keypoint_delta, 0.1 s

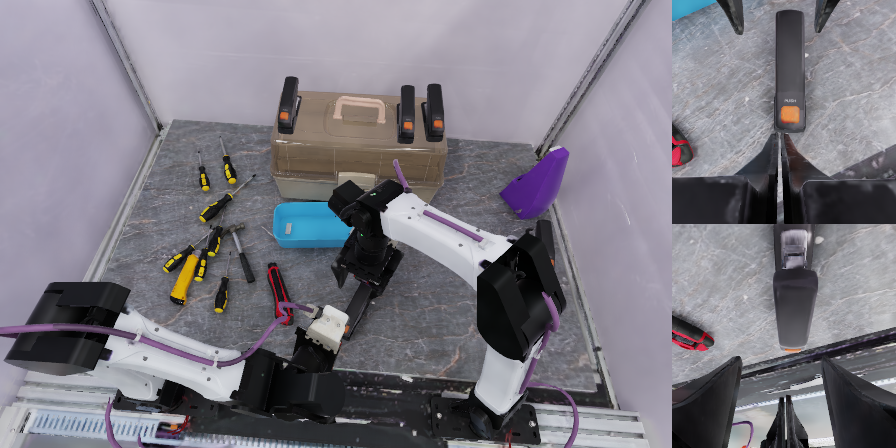R 53 744 339, -2 100 0, 86 1 -51, 60. L 3 751 245, 44 37 82, 88 1 -48, 0. Camera 854, 1 83 55, 100 -1 0

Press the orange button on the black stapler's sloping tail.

R526498537505500509514498507 L506506506500502498501502498
